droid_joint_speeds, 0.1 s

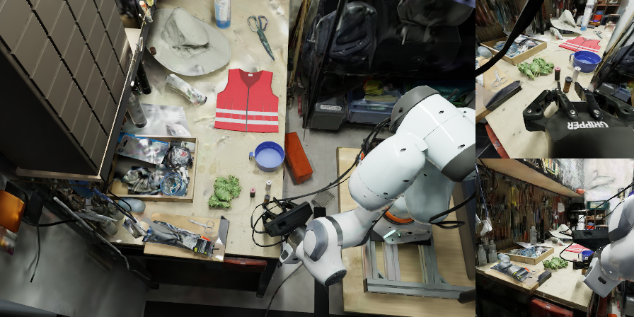R joints 0 4 33 -155 -82 113 -24, 412 31 55, 51 -73 -45, -82 -58 1, 40. Camera 475 493 1265, 4 -46 -89, -100 -9 0

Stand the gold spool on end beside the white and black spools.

[0.11, -0.92, -0.69, -0.18, 1.26, 1.12, -1.72, 0.54]
